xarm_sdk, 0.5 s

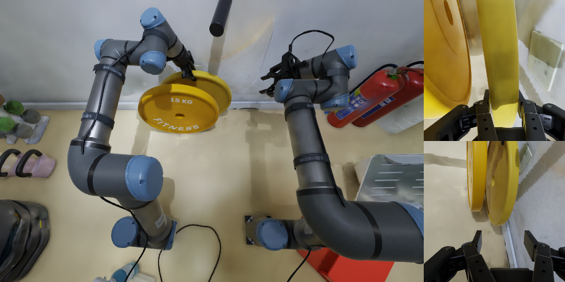R 604 -278 428, 27 65 -71, 96 -13 24, 61. L 686 34 401, 14 -34 -93, 99 -4 16, 36. Camera 73 -65 1026, 40 1 -92, 1 -100 -1
right.set_servo_cartesian([604.0, -277.5, 428.3, 161.3, -41.6, 94.8])
right.set_gripper_position(588)
left.set_servo_cartesian([686.5, 33.9, 401.4, 169.9, 19.1, 84.4])
left.set_gripper_position(353)

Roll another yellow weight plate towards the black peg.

right.set_servo_cartesian([604.0, -277.5, 428.3, 161.2, -41.6, 94.9])
right.set_gripper_position(584)
left.set_servo_cartesian([686.7, -11.4, 392.2, 170.3, 15.8, 83.9])
left.set_gripper_position(5)
